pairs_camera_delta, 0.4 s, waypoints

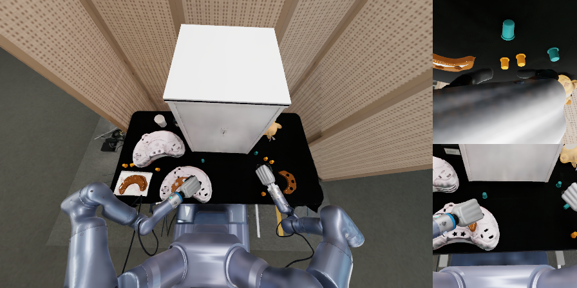R 314 161 813, 47 -8 88, -63 -73 27, 35, tips 5 99 113, -7 129 139, -14 88 86, -30 82 72, -47 87 67. L -150 245 770, -25 25 94, 78 -53 34, 38, tips -14 104 117, -5 135 140, 8 84 88, 24 83 75, 41 91 65. Camera 901, 2 -37 -93

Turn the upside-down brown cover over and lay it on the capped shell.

R: position x=+2 y=+1 z=+3 rotation rx=-0.1 ry=+0.1 rz=+0.1 grip=-1 | L: position x=+0 y=+7 z=+11 rotation rx=+3.4 ry=-2.1 rz=+3.0 grip=-38 index index_x=+0 index_y=+1 index_z=+0
